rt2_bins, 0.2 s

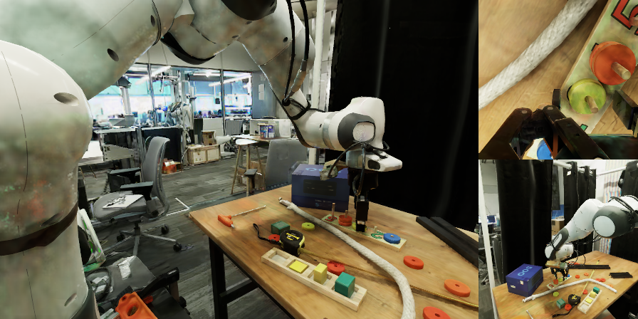R 689 -58 28, -1 -1 -100, 91 41 -1, 52. Camera 34 -300 355, 64 74 -21, 75 -66 -3

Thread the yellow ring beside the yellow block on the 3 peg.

0 128 128 128 128 128 128 95
